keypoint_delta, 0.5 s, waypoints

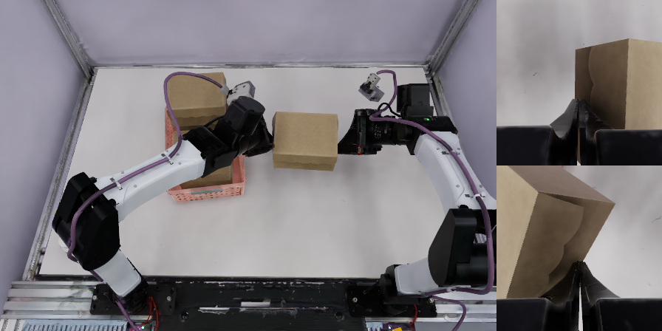R 202 767 492, -70 59 41, 71 58 39, 1. L 37 762 513, 42 59 69, 86 -51 -8, 1. Camera 956, -2 87 50, 100 2 0

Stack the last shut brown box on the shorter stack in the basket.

R424461490499492512506498514 L431461482540487475536495483
